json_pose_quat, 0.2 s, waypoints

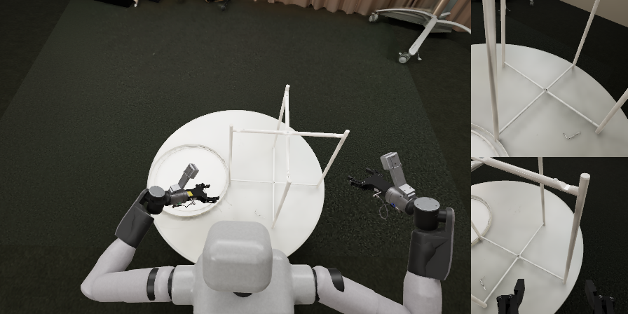R 364 -423 482, 75 33 -58, 40 -92 -1, 70. L 389 126 268, 36 -73 -58, -82 -55 18, 70. Camera -93 19 1376, 51 0 -86, 0 -100 0
{"right": {"position": [0.364, -0.423, 0.482], "rotation": [0.097, -0.870, -0.178, -0.449], "gripper": 0.070}, "left": {"position": [0.389, 0.126, 0.268], "rotation": [0.282, 0.803, -0.382, 0.360], "gripper": 0.070}}

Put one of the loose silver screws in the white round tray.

{"left": {"position": [0.371, 0.081, 0.253], "rotation": [0.287, 0.780, -0.438, 0.342]}}
